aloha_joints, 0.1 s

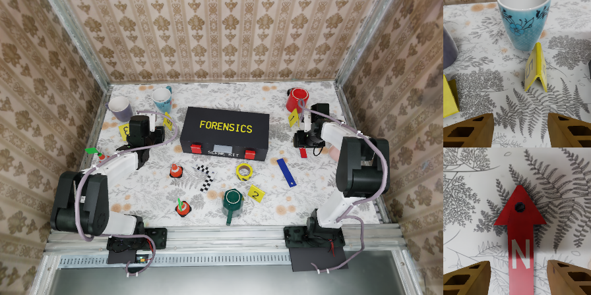R joints -7 98 57 -28 -2 -4, 363 -328 39, 35 0 -94, 0 -100 0, 42. L joints -11 80 37 8 -8 -2, 389 274 113, 81 2 -59, 0 -100 -4, 39. Camera -159 8 901, 51 0 -86, -1 -100 -1
[-0.193, 1.403, 0.649, 0.134, -0.139, -0.038, 0.41, -0.119, 1.707, 0.989, -0.491, -0.031, -0.071, 0.45]

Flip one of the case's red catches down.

[-0.279, 1.379, 0.830, -0.190, -0.165, -0.132, 0.40, -0.016, 1.575, 1.064, -0.696, 0.010, 0.038, 0.46]
